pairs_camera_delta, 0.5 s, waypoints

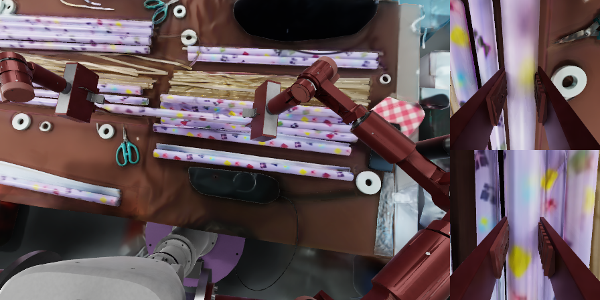R 85 -99 772, -28 10 95, 11 -98 14, 24. L -424 -153 804, 22 16 96, -12 98 -14, 23. Base. Camera 820, -5 -14 -99

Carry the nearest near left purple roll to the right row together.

R: position x=+30 y=+1 z=-2 rotation rx=+0.3 ry=-0.3 rz=-0.4 grip=-5 | L: position x=+30 y=+2 z=-1 rotation rx=+0.1 ry=-0.1 rz=-0.3 grip=-5 | base forward=+0 left=+0 turn_left=-0.1
